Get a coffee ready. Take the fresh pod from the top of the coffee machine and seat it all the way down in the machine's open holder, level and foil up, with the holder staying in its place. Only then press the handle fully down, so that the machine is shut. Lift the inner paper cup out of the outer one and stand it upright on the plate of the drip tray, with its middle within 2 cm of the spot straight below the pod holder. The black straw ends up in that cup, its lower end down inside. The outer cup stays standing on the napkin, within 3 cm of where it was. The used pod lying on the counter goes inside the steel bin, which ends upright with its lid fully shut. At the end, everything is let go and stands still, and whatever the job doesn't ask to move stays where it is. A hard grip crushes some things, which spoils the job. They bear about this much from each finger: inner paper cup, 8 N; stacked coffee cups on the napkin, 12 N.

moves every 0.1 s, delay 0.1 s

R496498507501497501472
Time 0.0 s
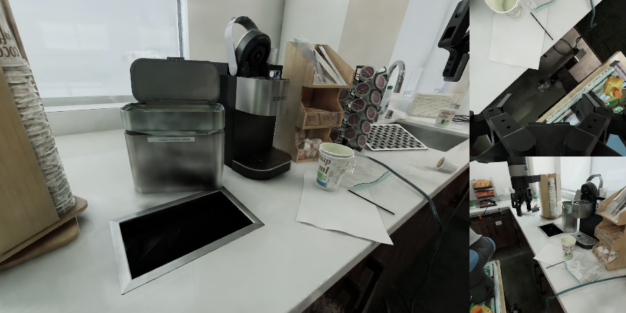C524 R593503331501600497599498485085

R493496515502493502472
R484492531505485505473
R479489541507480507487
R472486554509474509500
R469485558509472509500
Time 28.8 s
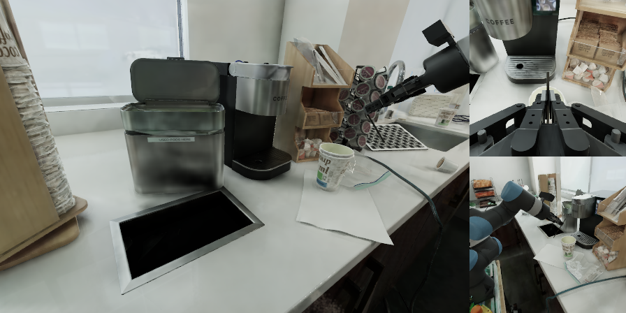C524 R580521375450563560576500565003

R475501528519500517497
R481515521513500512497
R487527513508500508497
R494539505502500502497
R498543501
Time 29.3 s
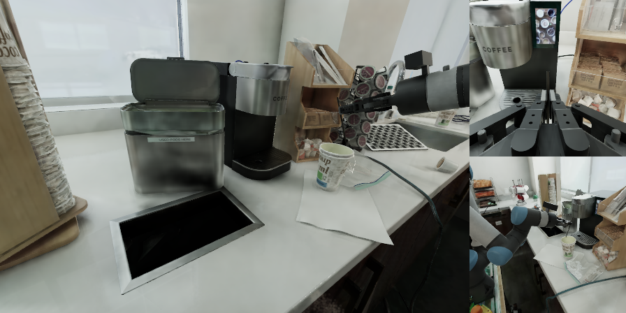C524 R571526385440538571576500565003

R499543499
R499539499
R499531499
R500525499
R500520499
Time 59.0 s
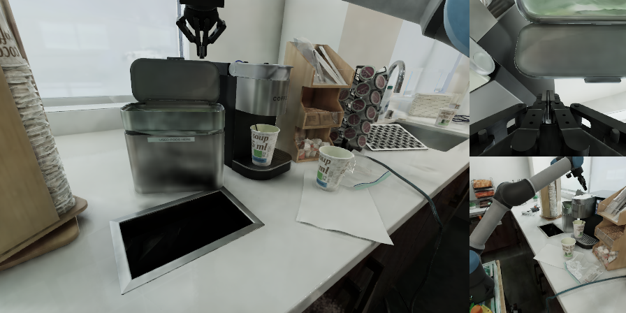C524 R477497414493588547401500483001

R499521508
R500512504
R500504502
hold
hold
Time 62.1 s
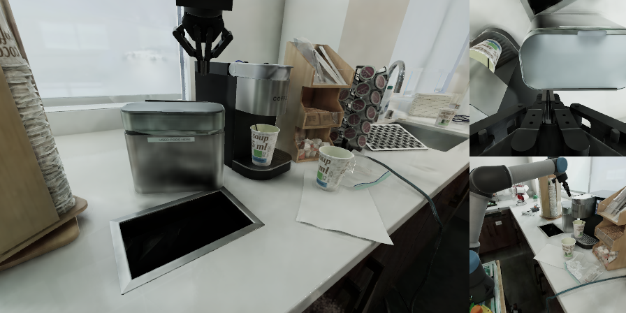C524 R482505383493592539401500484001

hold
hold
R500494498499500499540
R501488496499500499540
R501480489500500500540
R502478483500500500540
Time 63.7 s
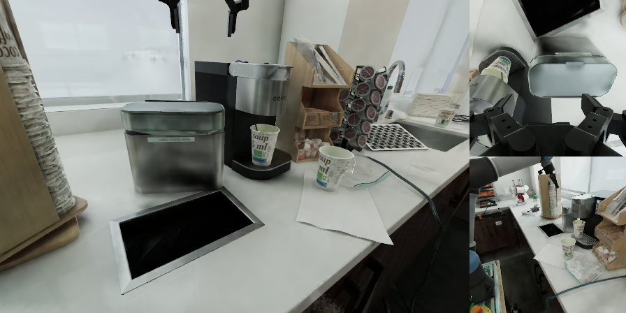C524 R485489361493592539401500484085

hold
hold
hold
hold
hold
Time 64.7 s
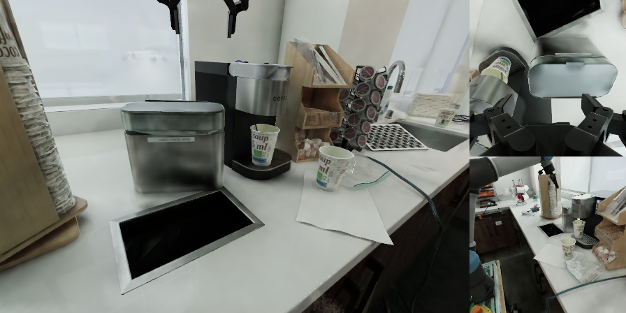C524 R485490361493592539401500484085

done
